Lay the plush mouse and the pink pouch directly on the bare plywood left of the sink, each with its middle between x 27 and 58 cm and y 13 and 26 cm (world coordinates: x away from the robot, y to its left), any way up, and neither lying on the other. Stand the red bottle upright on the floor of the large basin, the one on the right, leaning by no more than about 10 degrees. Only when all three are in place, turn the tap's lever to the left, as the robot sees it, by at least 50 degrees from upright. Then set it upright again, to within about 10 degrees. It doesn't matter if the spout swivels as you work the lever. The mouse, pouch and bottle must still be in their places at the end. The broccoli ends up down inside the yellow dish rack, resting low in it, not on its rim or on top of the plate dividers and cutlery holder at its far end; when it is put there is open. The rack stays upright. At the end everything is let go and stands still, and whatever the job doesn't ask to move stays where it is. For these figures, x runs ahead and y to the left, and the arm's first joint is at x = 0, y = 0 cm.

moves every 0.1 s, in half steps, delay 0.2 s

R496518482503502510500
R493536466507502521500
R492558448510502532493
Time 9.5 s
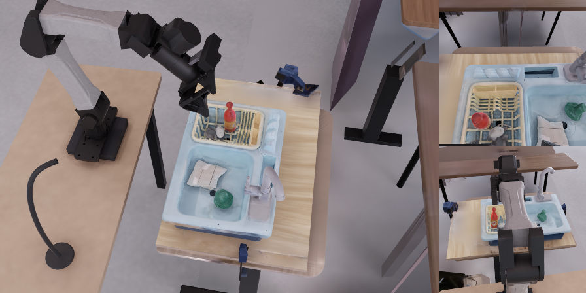C555 R493735450572568484479500402074

R492578442513500540493
R493568458511498534500
R493562458512496532500
R494560454513496534500
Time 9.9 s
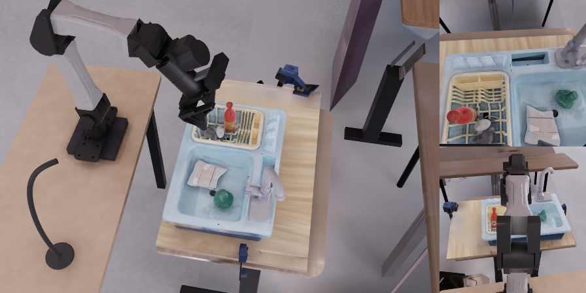C555 R491741442560578484474501403067

R495554458511496528500
R494560462511496528493
R492552467510496526493
R495548466510498524500
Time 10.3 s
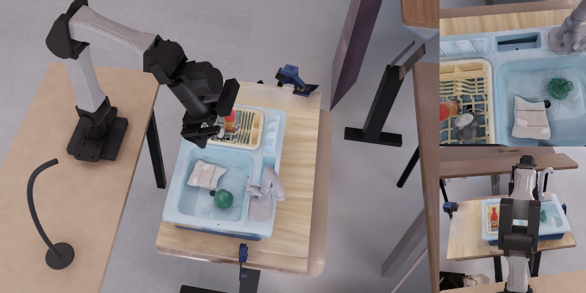C555 R490749435547588488473502404064

R493548471509498522500
R494540481508496518500
R493534483507496517500
R493532485507498515500
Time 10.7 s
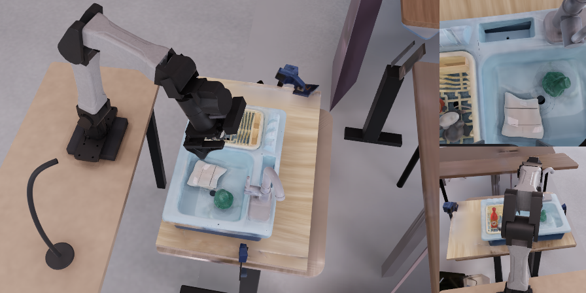C555 R489754430537592491472503404061

R493532485506498513500
R491534486507498515500
R491534486507498515500
R493534485507498515500
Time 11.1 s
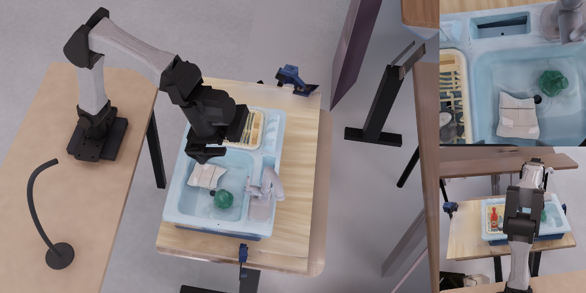C555 R489756427533594493472503404061

R492532488507498515500
R493526492506498511500
R492522496505498509500
R492520496502500508500
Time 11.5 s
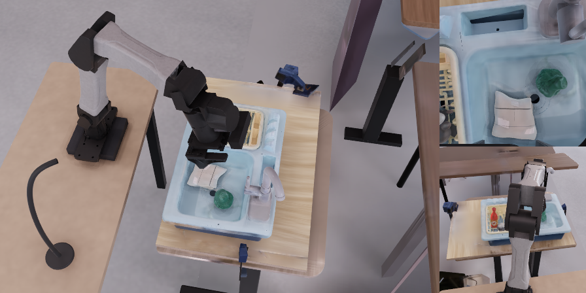C555 R489758426530595494472503404061

R492520496504500507500
R493522498504500507500
R493518498502500508500
R494514500502498506500
R496506501
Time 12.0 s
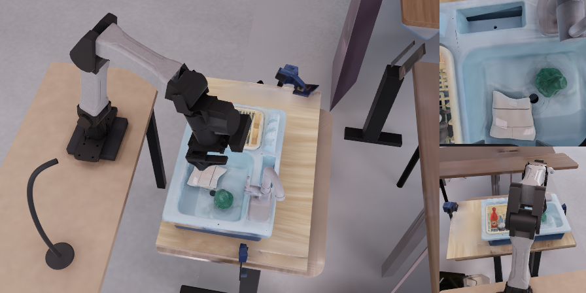C555 R489759425528596495472503404061

hold
hold
R504524499
R511546494501502502500
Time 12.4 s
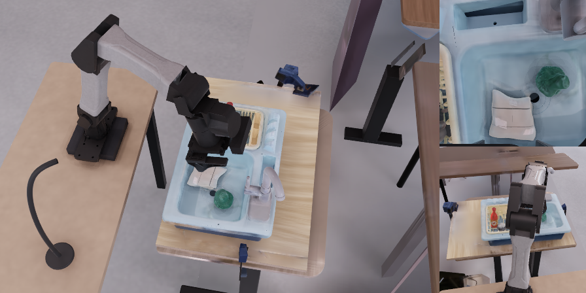C555 R488760425527596496472503404061

R511574496
R499596504504502505500
R490582509504502507500
R487566512504502507500
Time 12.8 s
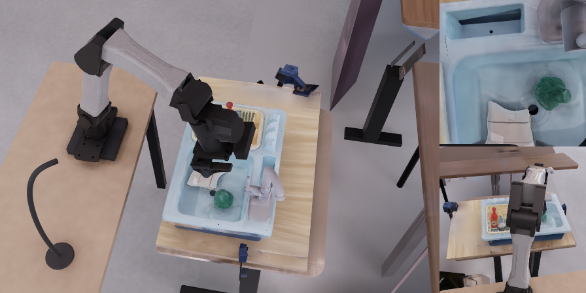C555 R492766423529596494472503404061

R492554509
R492540509
R489532512504502505500
R489522512
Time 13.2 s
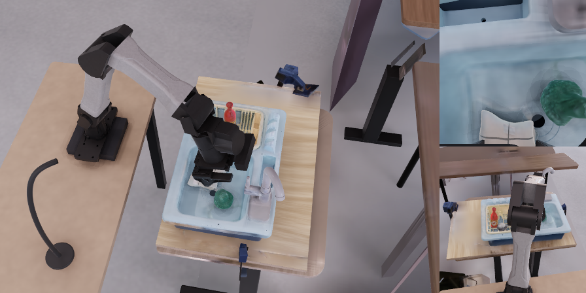C555 R492775423528596495472503404061

R491520511
R491520511
R491520511
R491520511501502504495
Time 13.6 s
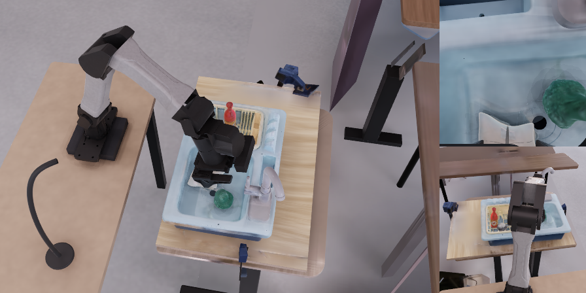C555 R491777423528596495472503404061

R490518509501502504495
R492514509503502503490
R497506505501502502490
R497504505501502502490
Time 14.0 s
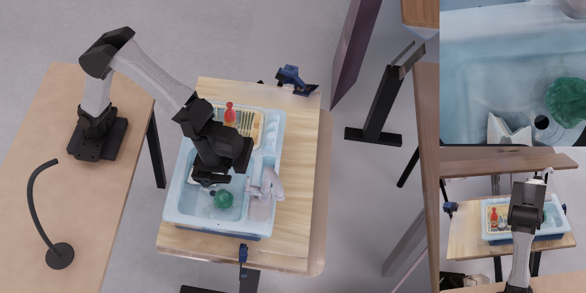C555 R490778424527596495472503404052

R497504505503502501490
R497504503503500501495
R500504506504500501490
R499504504503498501490
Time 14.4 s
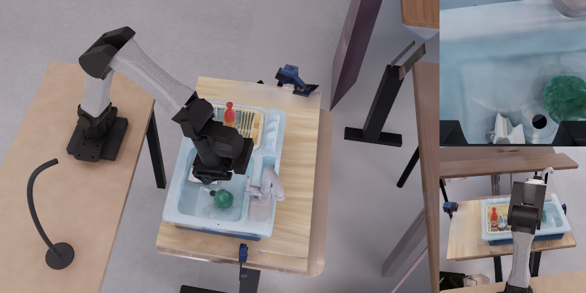C555 R490779423526596494471502404033

R499504503503498501492
R499504503
R499504503
R499504503
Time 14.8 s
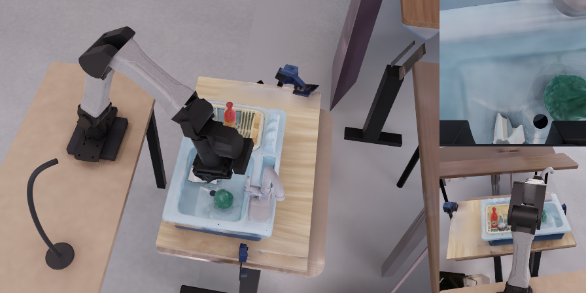C555 R490779424526596495470503405024

R500476500502498499506
R501450497
R508428491
R522410478493500492500
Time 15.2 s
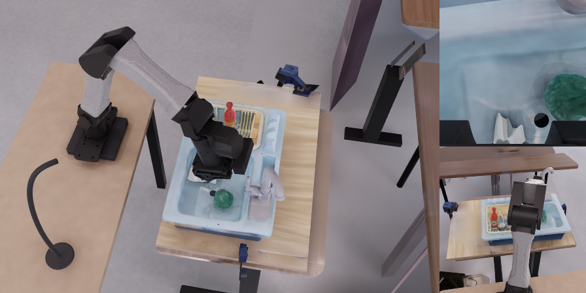C555 R489778425524597497471504405024

R523424474488500489500
R523446474488500489500
R516462478489500491500
R516464478489500491500
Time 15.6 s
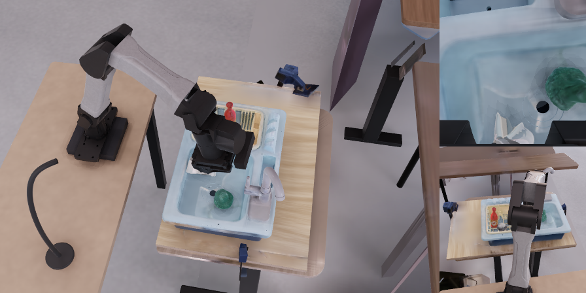C555 R489771426522598500471507405023

R516466478488500489500
R516466478488500489500
R512470479491500490500
R509474482491500492500
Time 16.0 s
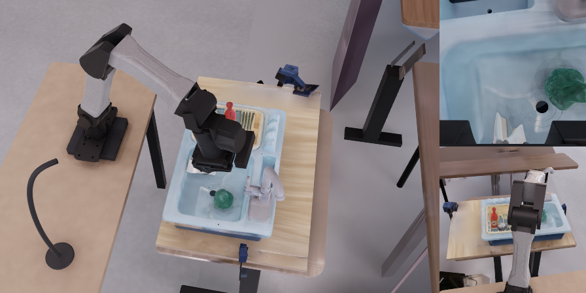C555 R490770425522597500471507404023

R506478487494502494500
R502484493494502495500
R501486496
R501488497
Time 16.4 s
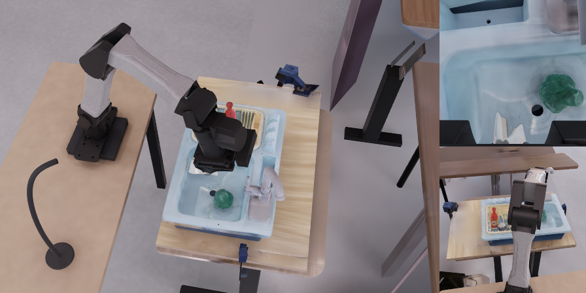C555 R491769424524597498472505404023

R500492500
hold
hold
hold
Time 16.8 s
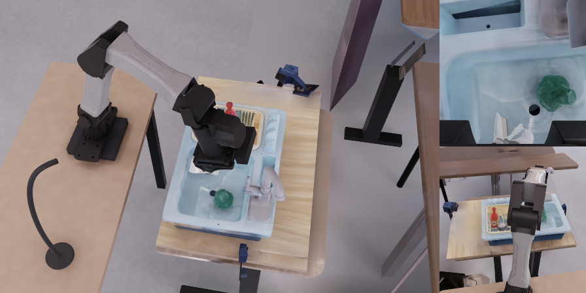C555 R491767423526596496472504404023

hold
R498474501
R498446501
R504406507
R510380512
R514378538498498492500
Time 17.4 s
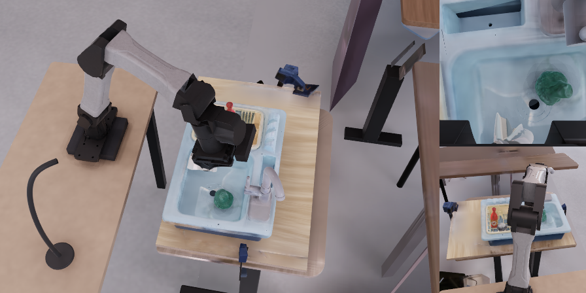C555 R490762424524597497472504404023

R518388562497496490500
R519422586498494492500
R518446591498494492500
R511462589501498496500
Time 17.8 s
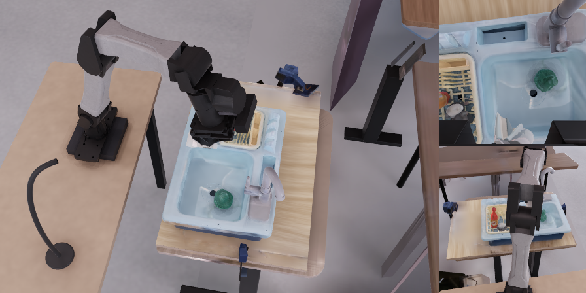C555 R491741429528596495473503404023

R504478560
R507480561499500498500
R508482571499500496500
R508478590499496496500
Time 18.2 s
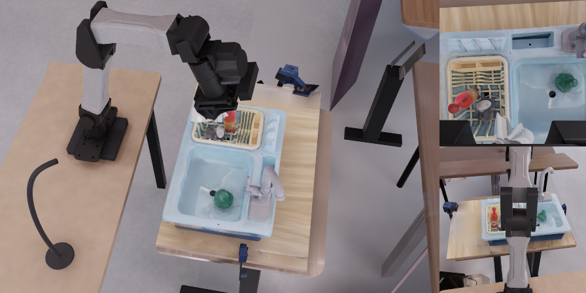C555 R494734441532594495476503403023

R503484568
R502494566499500498500
R504502572
R505506589499500498500
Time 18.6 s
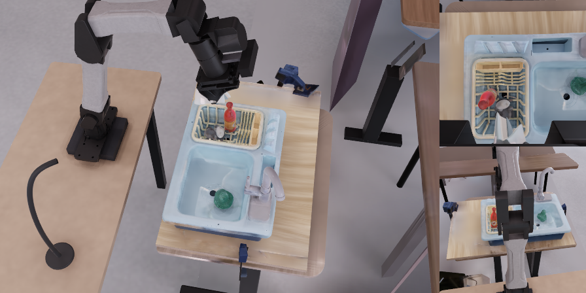C555 R496731452536593495480503402023

R501510569
R498524566502500508500
R497534570502500512500
R500542586500498515500
